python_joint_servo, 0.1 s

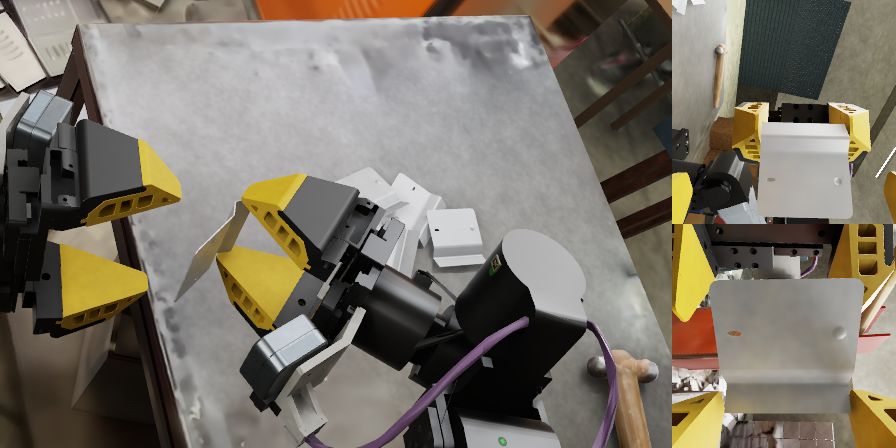R joints -14 29 14 -3 -63 -99, 212 -209 205, 62 77 -15, 20 2 98, 59. L joints -52 113 51 64 41 -104, 215 -145 192, -5 -100 2, 23 1 97, 93. Camera -5 1 714, 36 -45 -82, -18 -89 41
right.servo_j([-0.238, 0.513, 0.240, -0.061, -1.107, -1.724])
right.gripper.move(0.059)
left.servo_j([-0.913, 1.979, 0.896, 1.110, 0.713, -1.819])
left.gripper.move(0.093)

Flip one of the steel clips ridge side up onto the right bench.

right.servo_j([-0.237, 0.510, 0.239, -0.071, -1.093, -1.726])
right.gripper.move(0.053)
left.servo_j([-0.924, 1.973, 0.918, 1.071, 0.702, -1.804])
